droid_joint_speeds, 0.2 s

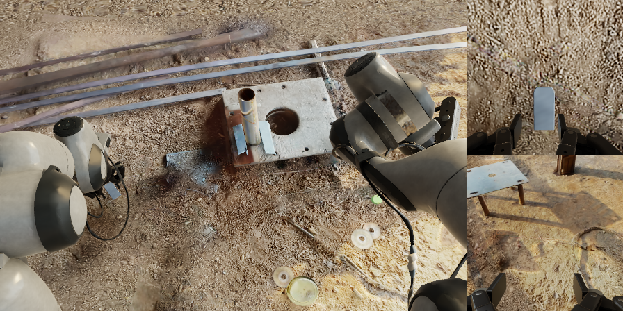R joints 18 -12 -23 -133 -46 93 126, 361 -506 341, -37 -65 -67, -89 45 6, 81. L joints 0 23 5 -133 -5 155 -26, 513 335 30, -1 0 -100, 58 -81 -1, 48. Camera -1 -16 1128, 49 -3 -87, -6 -100 0

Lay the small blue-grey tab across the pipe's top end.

[0.00, 0.00, 0.00, 0.00, 0.00, 0.00, 0.00, 0.09, 0.01, 0.04, -0.01, 0.02, -0.01, 0.02, 0.01, 0.46]
